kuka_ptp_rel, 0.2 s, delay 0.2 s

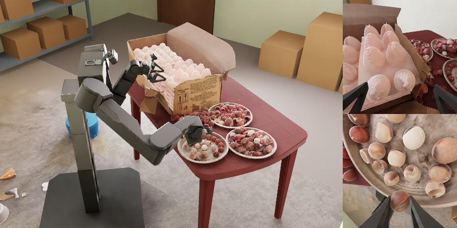R joints -61 40 77 -90 -97 -33 68, 452 -157 72, -7 35 -93, 18 -92 -36, 28. L joints 6 -8 6 142 9 2 -80, 360 240 264, 93 1 -37, 0 -100 -1, 99. Camera 172 -1542 1217, 11 82 -56, 99 -13 0

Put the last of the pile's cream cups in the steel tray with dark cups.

R: PTP_REL {A1 0.51, A2 -0.25, A3 0.15, A4 0.74, A5 0.17, A6 0.65, A7 -0.49}
R: GRIP(22.3)
